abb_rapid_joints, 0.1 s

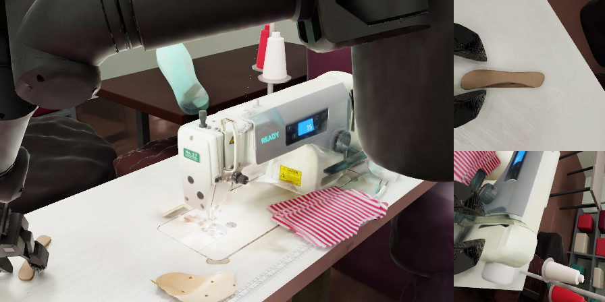R joints 40 -14 -59 -139 -16 41 66, 278 -441 246, 76 32 -57, 40 -92 2, 33. L joints 102 128 56 -60 75 5 -26, 542 364 9, 39 -38 -84, -70 -71 0, 43. Camera -257 693 570, 63 -67 -39, -73 -68 0
T_ROB_R: MoveAbsJ [40.2,-14.1,-59.4,-138.6,-15.9,40.8,65.6], vmax, fine, tool0;
T_ROB_R: g_MoveTo 33.4;
T_ROB_L: MoveAbsJ [101.8,128.1,56.2,-60.5,74.7,4.8,-26.1], vmax, fine, tool0;
T_ROB_L: g_MoveTo 42.9;

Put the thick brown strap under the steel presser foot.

T_ROB_R: g_MoveTo 31.9;
T_ROB_L: MoveAbsJ [101.9,128.1,56.2,-60.5,74.7,4.8,-26.1], vmax, fine, tool0;
T_ROB_L: g_MoveTo 0.0;
